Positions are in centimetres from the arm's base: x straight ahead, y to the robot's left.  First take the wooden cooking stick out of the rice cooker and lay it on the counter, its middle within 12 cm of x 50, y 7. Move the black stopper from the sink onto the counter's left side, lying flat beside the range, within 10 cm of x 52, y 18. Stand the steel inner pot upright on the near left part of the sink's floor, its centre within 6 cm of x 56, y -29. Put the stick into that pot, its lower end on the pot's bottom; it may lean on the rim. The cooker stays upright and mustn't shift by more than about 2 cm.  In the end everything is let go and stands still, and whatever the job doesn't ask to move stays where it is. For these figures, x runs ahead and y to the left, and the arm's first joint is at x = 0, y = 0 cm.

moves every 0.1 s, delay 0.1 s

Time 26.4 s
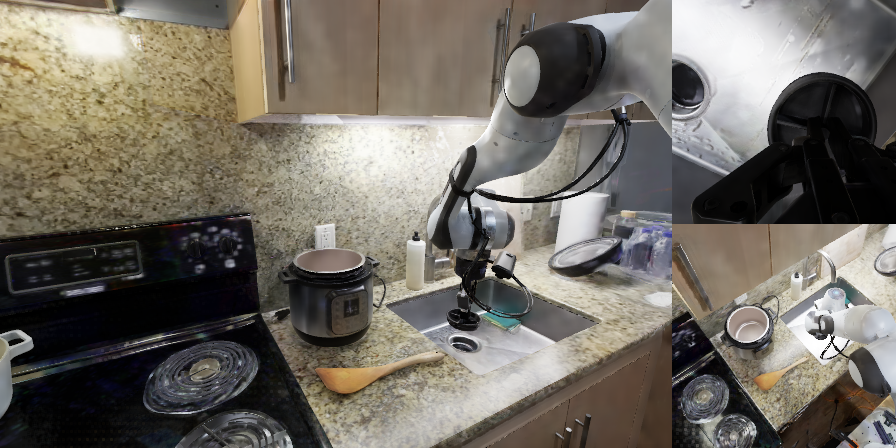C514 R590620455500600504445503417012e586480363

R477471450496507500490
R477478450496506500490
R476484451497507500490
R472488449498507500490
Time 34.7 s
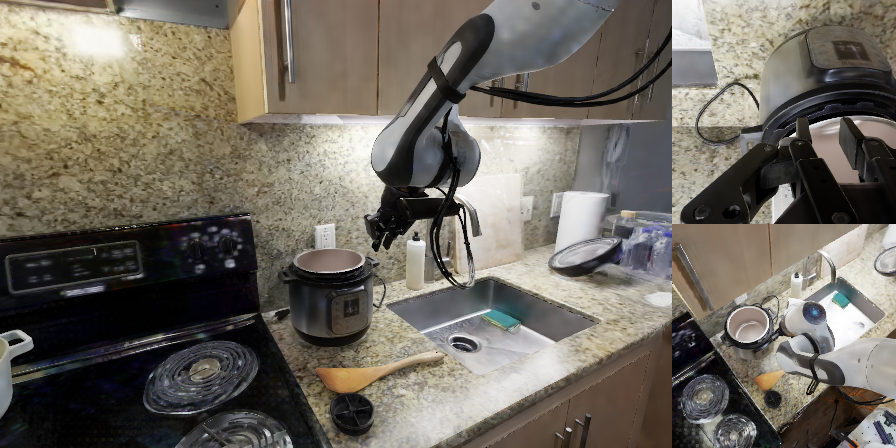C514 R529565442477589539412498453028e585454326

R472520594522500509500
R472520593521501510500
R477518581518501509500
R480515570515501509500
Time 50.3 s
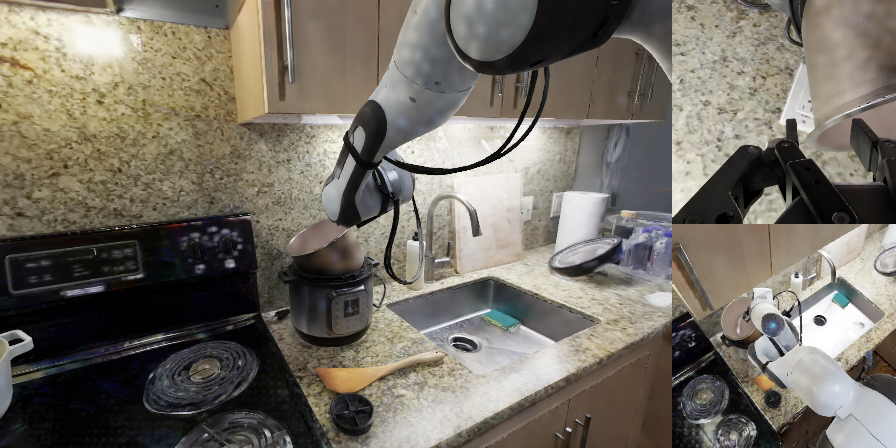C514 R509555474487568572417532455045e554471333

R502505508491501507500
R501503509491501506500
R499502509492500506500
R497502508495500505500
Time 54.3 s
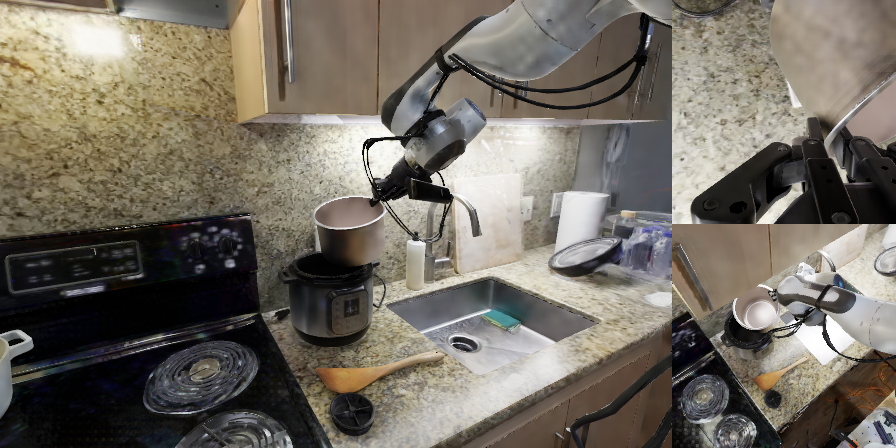C514 R530545478448565555419480445013e595461344

R535497475497493499490
R539498476496494499490
R540500476496493499490
R543501475495492499490
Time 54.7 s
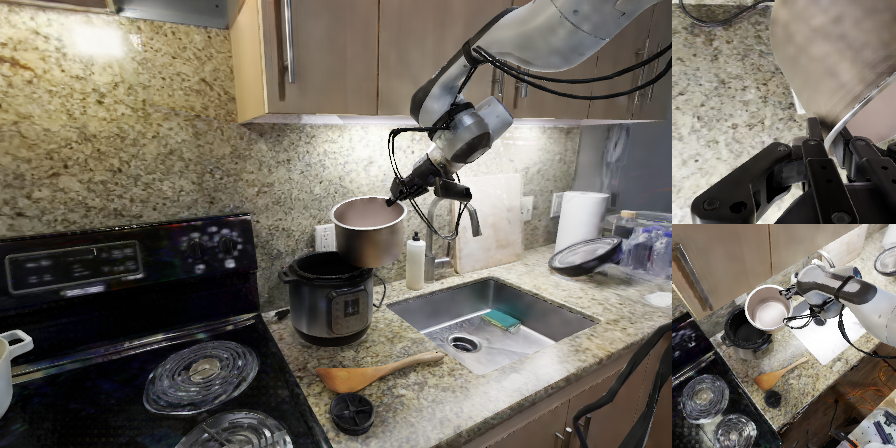C514 R542545476443566549424479438013e599459341

R537501477496494499490
R539506479495494499490
R540511480495494498490
R543515480494493498490
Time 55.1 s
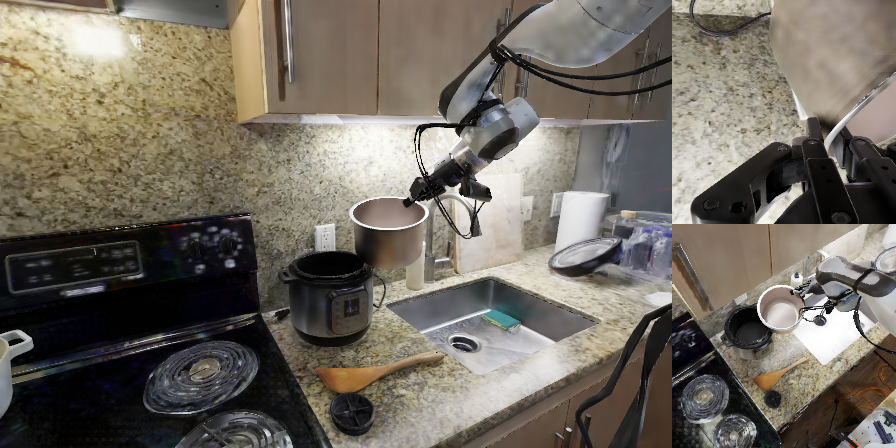C514 R553546474438566543430478433013e604458340

R536514482494495498490
R535521487494495498490
R532527491494495498490
R533533494494495498490
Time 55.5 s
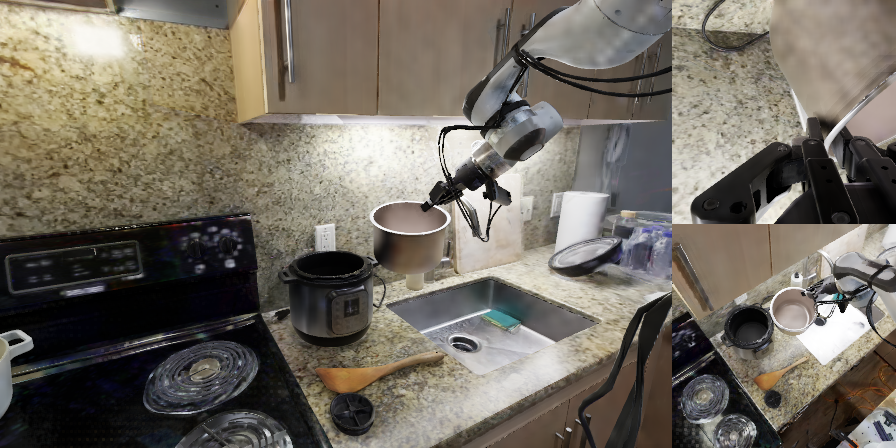C514 R566550472436567538434477428013e608459341

R527528496494496498490
R528530500494496499490
R528532501494496499490
R530535502494495499490
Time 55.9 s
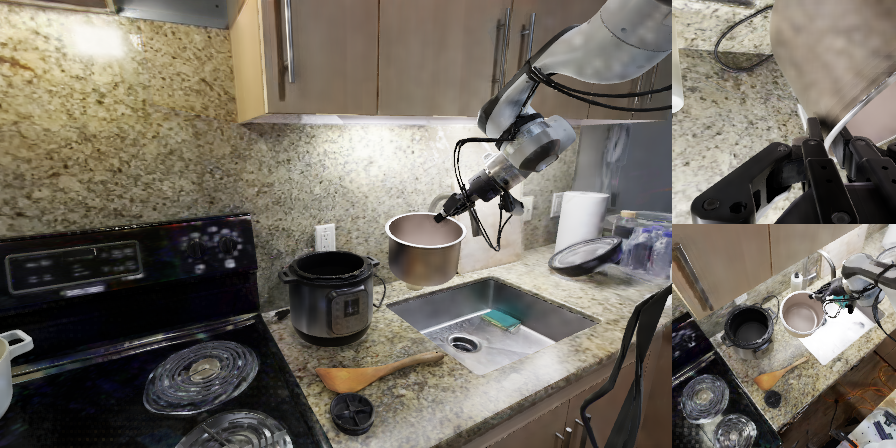C514 R574557472435568534437476426013e612462345

R524530501494496499490
R525531502494496499490
R525532502494496499490
R528535502494495498490
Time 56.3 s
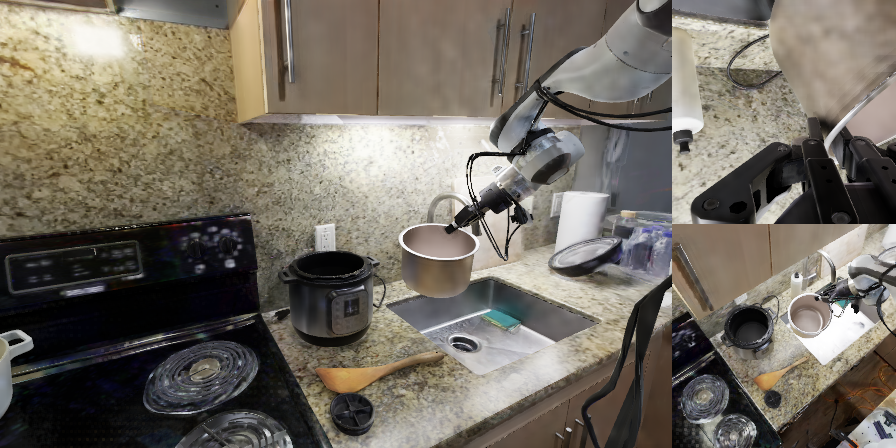C514 R582566475433568531440475424013e617467350

R523530500494496498490
R524532501493496499490
R524533501493496499490
R527536501493495499490
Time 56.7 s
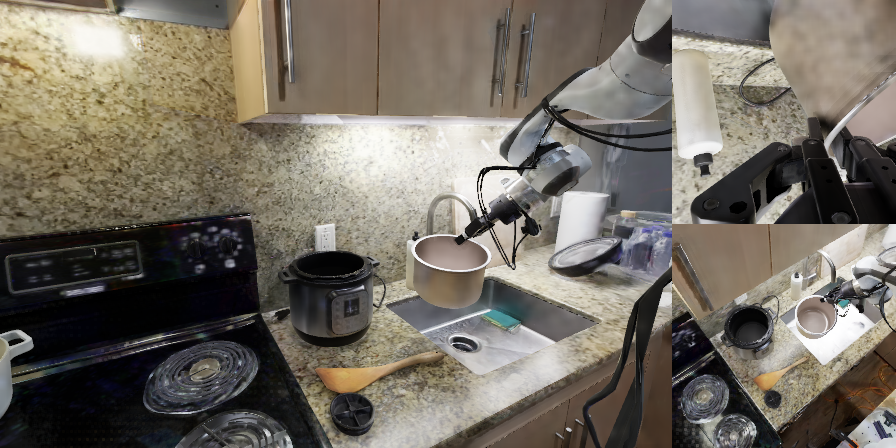C514 R591574477433569527442475422013e622473355

R522531500494496499490
R521534500493496499490
R520537500493496498490
R521541500493495498490
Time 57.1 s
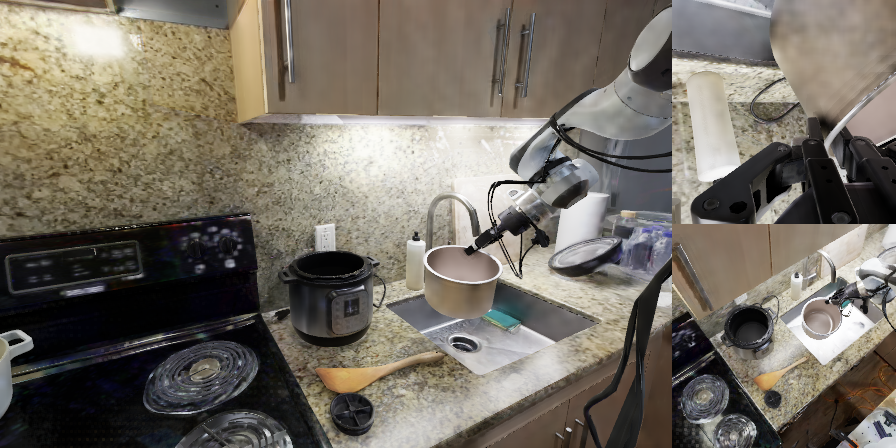C514 R599583479432569524445474421013e627481360

R516535499494496498490
R514538499494497499490
R512541498493497499490
R512545498493496498490
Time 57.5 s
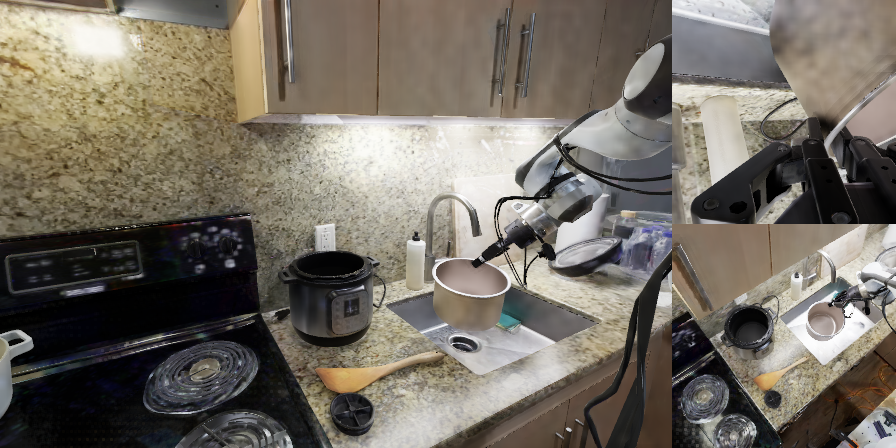C514 R605594480432570522447473420013e631490364

R509538497493497498490
R506541496494497498490
R503543496494497499490
R502547495494497498490
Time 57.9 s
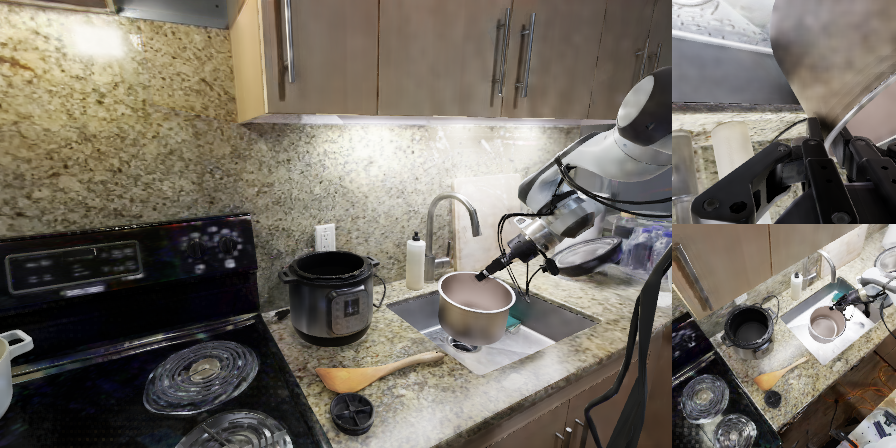C514 R609605481431570520448472419013e633499368

R500540494494498498490
R498543494494498498490
R496545495494498498490
R496549495495499497490
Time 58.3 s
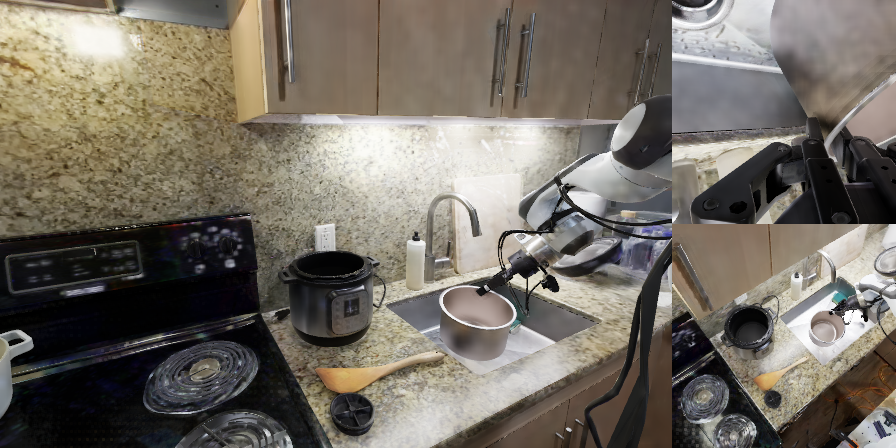C514 R610617481430569519449471419013e635508370

R494540496495499497490
R493540497495499497490
R492538499495499497490
R492536499496499496490
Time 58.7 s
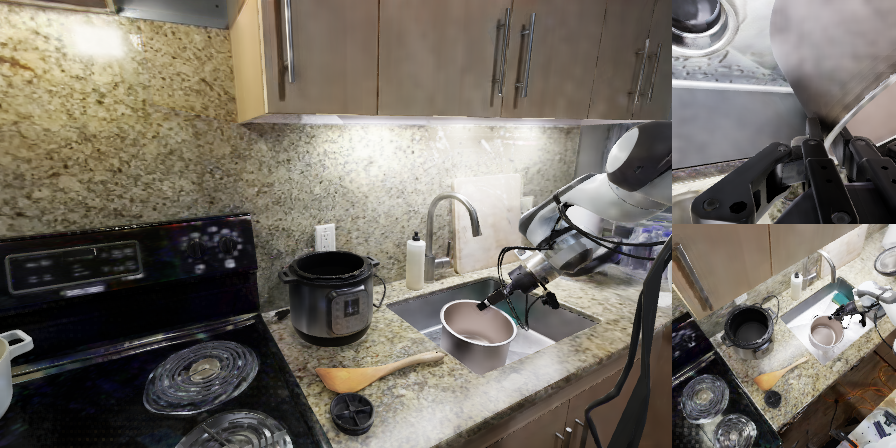C514 R611628480430569518450470419013e636517372

R492531499496499496490
R492527499496499496490
R492523499496499496490
R492520499496499496490
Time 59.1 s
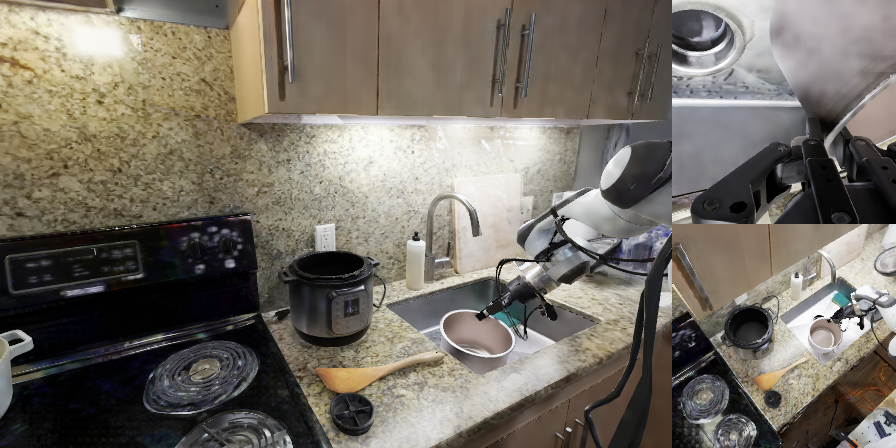C514 R611636480430569518450470419013e635523373

R492518498496499497490
R491517498496499497490
R491519496495499496490
R491521495495499496490
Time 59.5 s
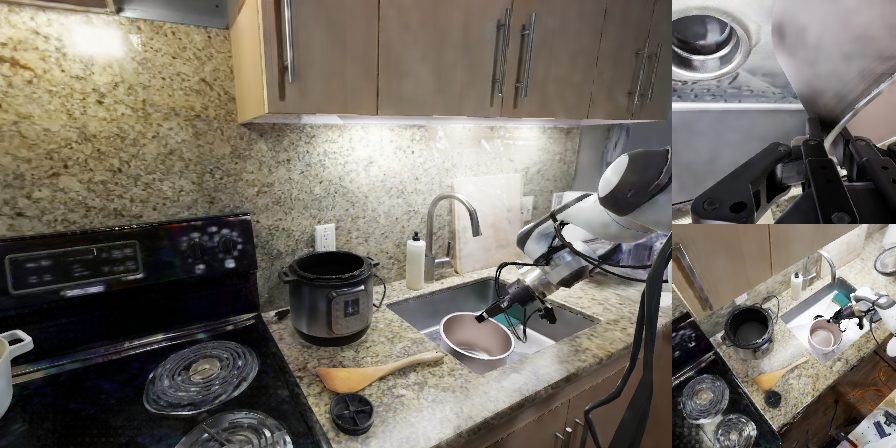C514 R612638481430569519450471419014e635526373

R490521494495498496490
R490522493495498496490
R490522492495498496490
R490521492494498496524
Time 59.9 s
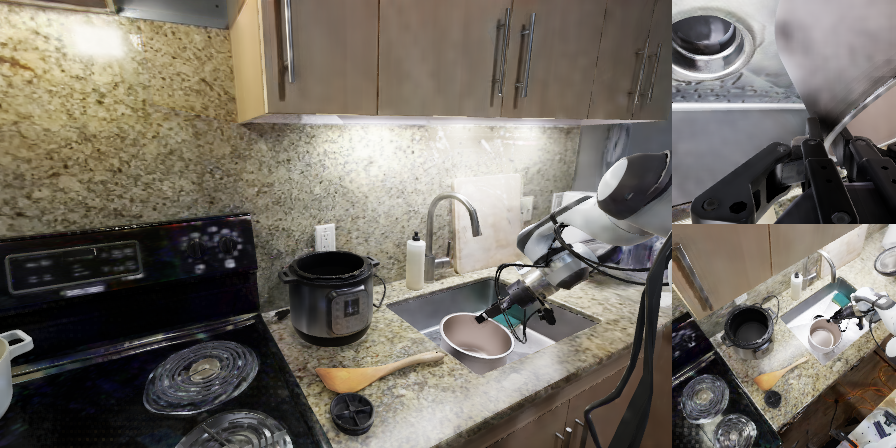C514 R612639482430568520449471419014e635528373

R489520491494498496524
R489520490494497496524
R489518490494497496515
R490515491494497496506
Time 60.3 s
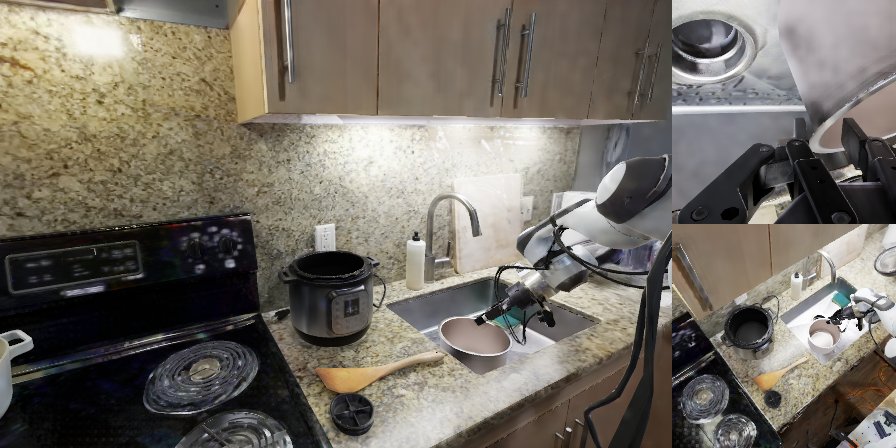C514 R612641482430568519449471419035e635530373

R491511492495498496500
R495507495496500497500
R500504497497501498500
R504502497
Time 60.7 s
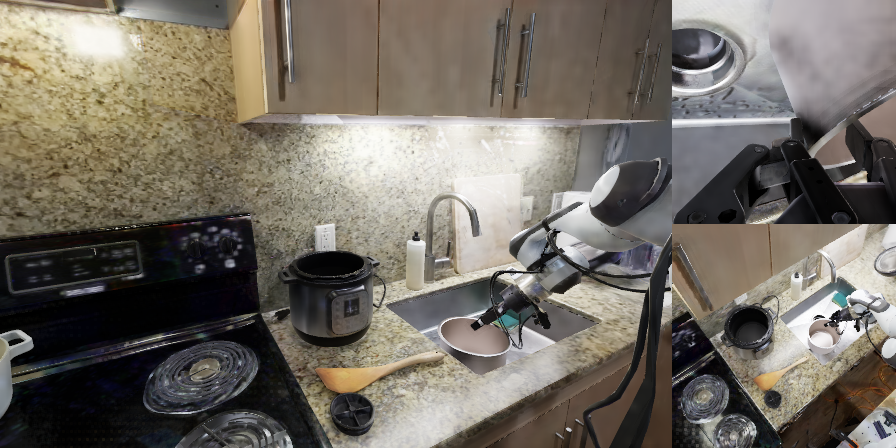C514 R608644481431571515451469419038e633531374

R504502497
R503501498
hold
hold
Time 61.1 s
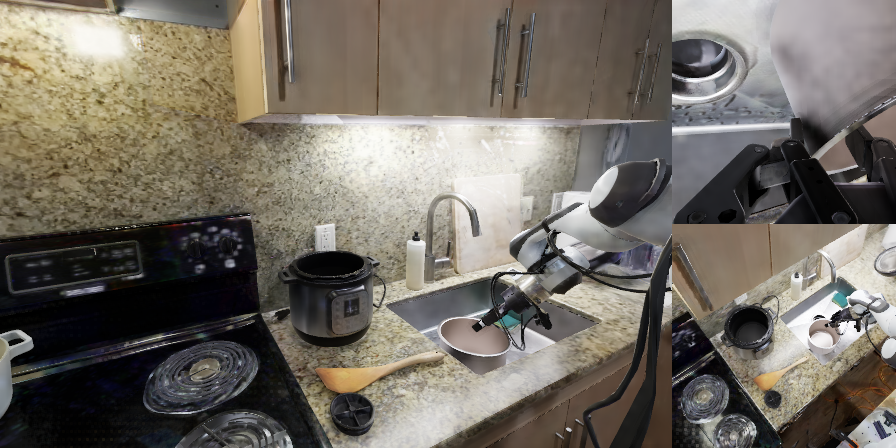C514 R609645480432572515450469419038e633531374

R499498500
R499498500
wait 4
R499498499
R499498499
hold
hold
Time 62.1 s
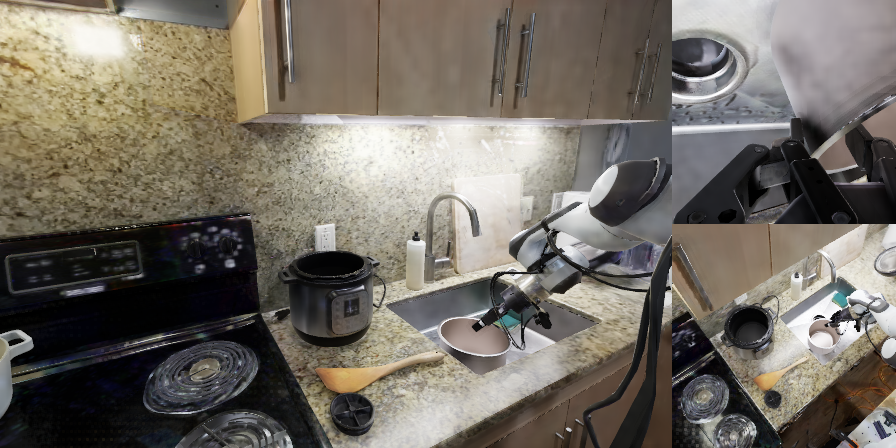C514 R609644480432572515449469419038e633530374

hold
hold
hold
hold
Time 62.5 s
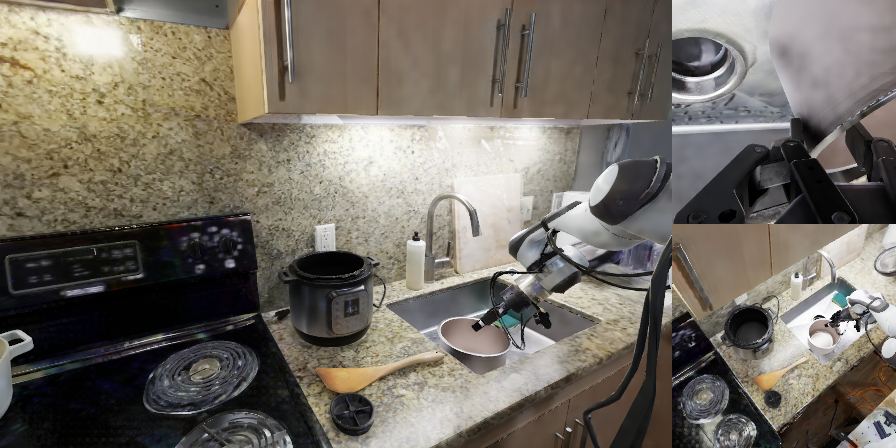C514 R609644480432572515449469419038e633528374

R501487500
R501473500
R498451496501497499500
R495433492502495498500
R486434480505488495500
R479443468507482492500
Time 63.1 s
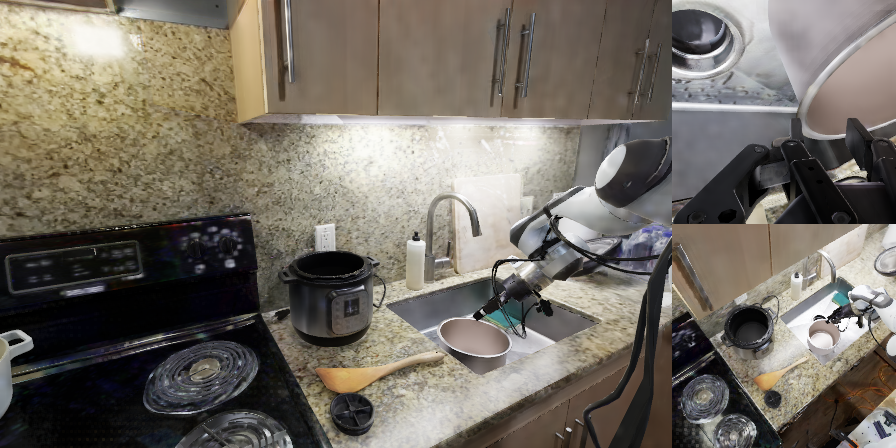C514 R609630481433573515451472417038e633518373

R476457459509477490500
R474468454511474490500
R475473453513473490500
R476475454514473491500
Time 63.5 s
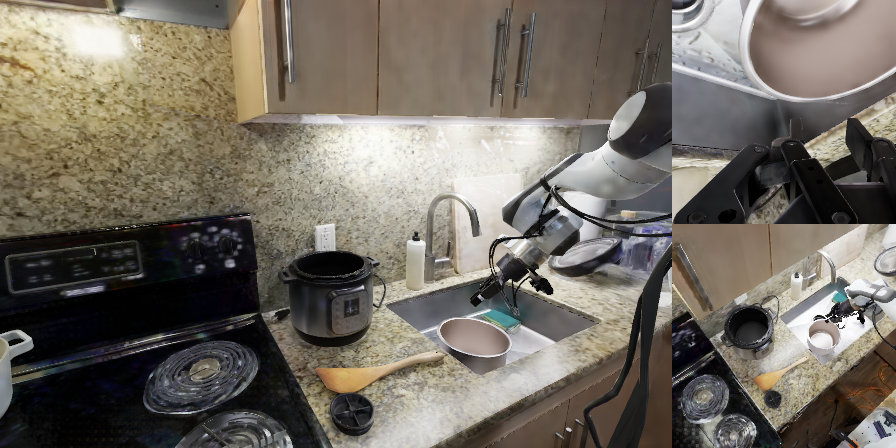C514 R602619473437577508465482408038e632502369

R471477450514472492500
R465479446513472493500
R457487441510472493509
R451494439507473493509
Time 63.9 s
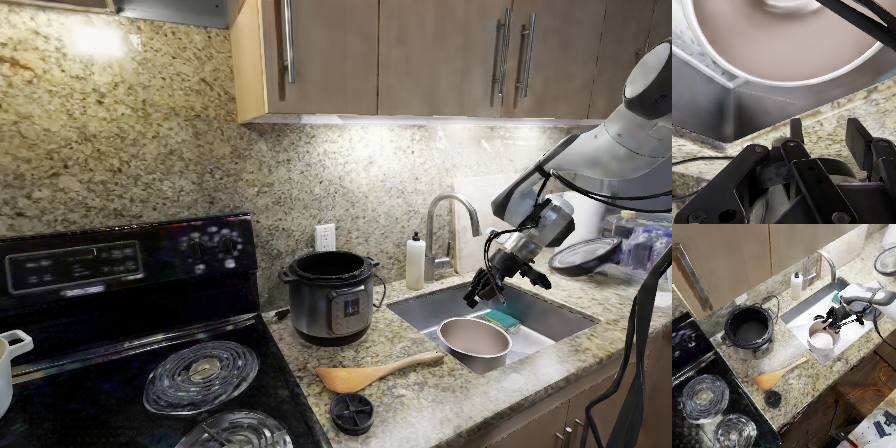C514 R592613459441581502489494401039e630489364

R447500439506475492514
R446503441505476492507
R448504444505477492511
R450503447505478492506
